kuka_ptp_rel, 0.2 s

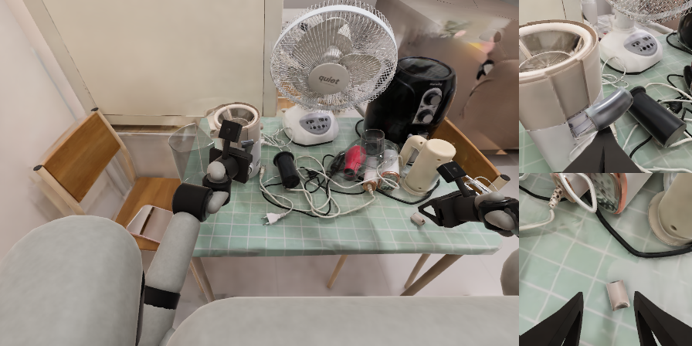R joints 26 48 30 -124 22 51 -38, 465 -390 85, 60 21 -77, 33 -94 0, 41. L joints 15 19 -9 -131 6 35 -12, 573 95 183, 87 -40 -30, -42 -91 0, 0. Torso joints 696. Base. Camera 63 59 632, 70 0 -72, -1 -100 0

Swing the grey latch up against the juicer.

R: GRIP(40.4)
L: PTP_REL {A1 -4.88, A2 -0.01, A3 0.30, A4 -0.13, A5 1.13, A6 8.73, A7 -0.54}
